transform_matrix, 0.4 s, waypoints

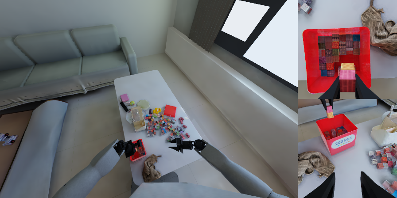R 347 -101 226, 13 88 -46, 99 -14 1, 35. L 318 179 188, 7 -33 -94, -95 -32 4, 19. Base. Camera 162 59 1059, 61 0 -80, 0 -100 -1
right matrix: 0.058 0.990 0.132 0.347 0.454 -0.144 0.880 -0.101 0.889 0.009 -0.457 0.226; gripper: 0.035
left matrix: 0.311 -0.948 0.070 0.318 -0.888 -0.316 -0.335 0.179 0.340 0.042 -0.940 0.188; gripper: 0.019
base: 0.000 0.000 0.000

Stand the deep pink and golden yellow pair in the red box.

right matrix: 0.057 0.989 0.133 0.347 0.453 -0.144 0.880 -0.101 0.890 0.011 -0.457 0.226; gripper: 0.036
left matrix: 0.349 -0.935 0.064 0.312 -0.897 -0.353 -0.265 0.194 0.271 0.035 -0.962 0.179; gripper: 0.007
